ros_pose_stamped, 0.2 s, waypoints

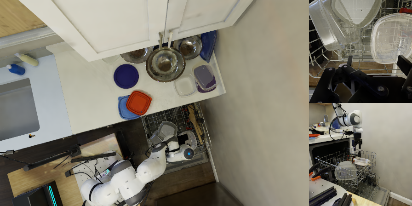R 584 46 -113, -5 0 -100, 99 -10 -5, 88. Camera 472 317 1425, 3 8 -100, 94 -35 0
pose: {position: {x: 0.5841, y: 0.0462, z: -0.1129}, orientation: {x: -0.740, y: -0.672, z: 0.016, w: 0.016}}
gripper: {position: 0.0878}

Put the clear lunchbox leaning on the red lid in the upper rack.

pose: {position: {x: 0.5848, y: 0.0450, z: -0.1143}, orientation: {x: -0.740, y: -0.672, z: 0.018, w: 0.017}}
